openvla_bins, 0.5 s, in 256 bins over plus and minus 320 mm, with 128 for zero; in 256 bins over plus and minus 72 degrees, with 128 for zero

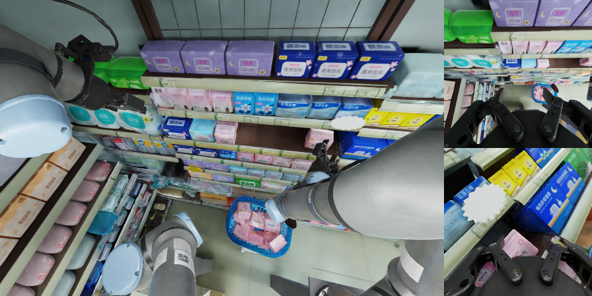R 481 -2 779, 60 -70 39, 61 71 34, 87. L -261 -110 507, 19 9 98, 97 12 -20, 88. Camera 764, -10 -55 -83

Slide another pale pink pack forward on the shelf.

125 132 126 128 128 128 254 128 128 128 128 128 128 255
